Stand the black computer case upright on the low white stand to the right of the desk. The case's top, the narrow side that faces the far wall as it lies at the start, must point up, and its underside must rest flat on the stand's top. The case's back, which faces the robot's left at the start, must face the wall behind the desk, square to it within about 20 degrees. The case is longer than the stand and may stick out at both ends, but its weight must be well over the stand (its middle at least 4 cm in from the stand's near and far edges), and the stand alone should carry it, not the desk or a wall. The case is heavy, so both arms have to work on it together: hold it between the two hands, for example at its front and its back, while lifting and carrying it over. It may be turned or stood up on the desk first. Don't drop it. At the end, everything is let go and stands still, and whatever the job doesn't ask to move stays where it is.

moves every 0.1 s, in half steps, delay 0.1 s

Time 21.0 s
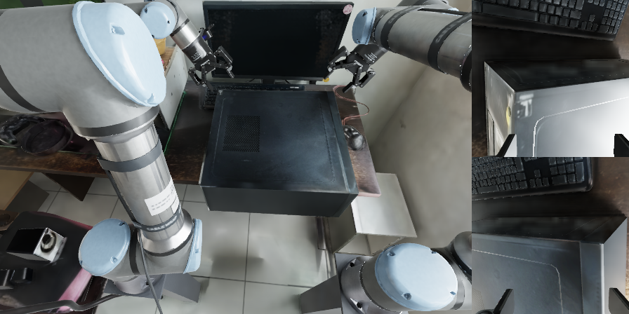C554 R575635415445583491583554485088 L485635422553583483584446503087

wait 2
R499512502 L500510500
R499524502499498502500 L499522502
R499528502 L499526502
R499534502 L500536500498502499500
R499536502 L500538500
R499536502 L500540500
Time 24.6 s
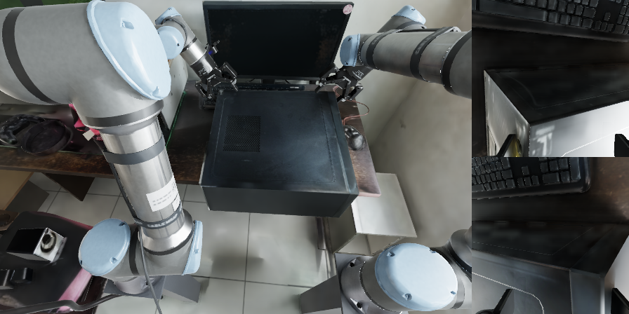C554 R572650416444583491583554486088 L488649423554583483584446502088

R496498500 L504502497
L504502497
L504502497
L504502497
L504502497
L504502497
R496498500 L506500497
R493496501 L506498497
R493496501 L506498497
R493496501 L509498496
R493496501 L509498496
R493496501 L509498496
R493494501 L508498498
R493494501 L508498498
R493494501 L506498497
R493494501 L506498497
R493494501 L506498497
R493494501 L509498496
R490494501 L509498496
R487492502 L511496497
R487488502501500503500 L512494495
R485486503 L514490496500502496500
R485482503 L514488496
R485480503504498505500 L514486496502502496500
R485470503507498504500 L514478496506500497500
R485462503511498504500 L514470496509500496500
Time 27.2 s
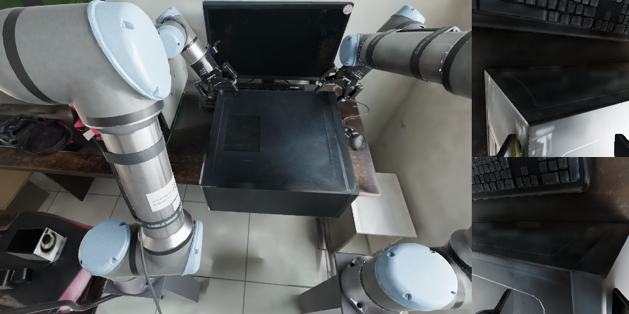C554 R572649416445583491583554485088 L488649422553583483584446502088

R486450501517498502500 L514456496516500495500
R486440501521498503500 L515446494519500494500
R485426506527500501500 L515430501524500493500
R487414511531500501500 L518418508529502493500
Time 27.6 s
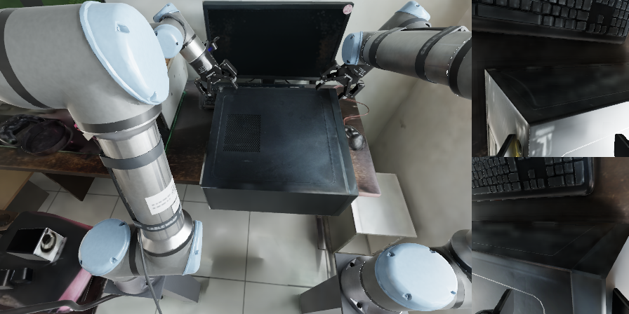C554 R572645416445583496583555489088 L488644422553584488584446499088

R489400524534500500500 L519404520532502495500
R490392531534500500500 L521396528533502493500
R491384534534498500500 L521388532535502494500
R492380535534498500500 L523382533535502494500
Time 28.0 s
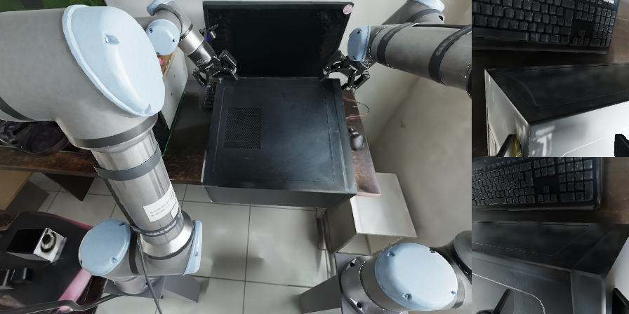C554 R572636418445584505583555494088 L489636424554584497584446493088

R492374535537498500500 L524378531535502494500
R493372530538498501500 L524376527536502492500
R494376528539498499500 L523380524538504493500
R494378524541500500500 L524382522541504493500
